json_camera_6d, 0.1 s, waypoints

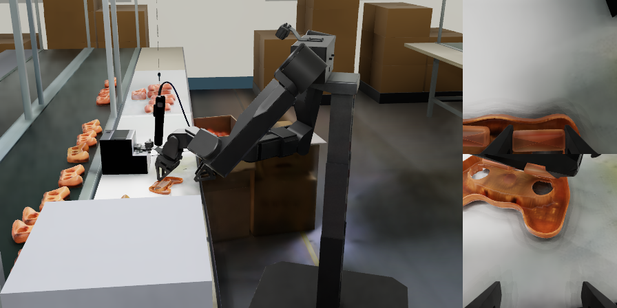R -125 82 2019, -80 56 21, 1 -33 94, 55. L -258 82 2021, -38 81 44, 33 -33 89, 35. Base. Camera 797, 0 -94 -34
{"right": {"position": [-0.125, 0.082, 2.019], "rotation": [-0.593, -0.761, -0.262, 0.012, -0.334, 0.943], "gripper": 0.055}, "left": {"position": [-0.258, 0.082, 2.021], "rotation": [-0.864, -0.485, 0.138, 0.328, -0.331, 0.885], "gripper": 0.035}, "base": [0.000, 0.000, 0.000]}

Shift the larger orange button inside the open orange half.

{"right": {"position": [-0.126, 0.080, 2.017], "rotation": [-0.592, -0.760, -0.269, 0.005, -0.337, 0.941], "gripper": 0.056}, "left": {"position": [-0.256, 0.086, 2.022], "rotation": [-0.866, -0.481, 0.139, 0.323, -0.325, 0.889], "gripper": 0.030}, "base": [0.000, 0.000, -0.001]}
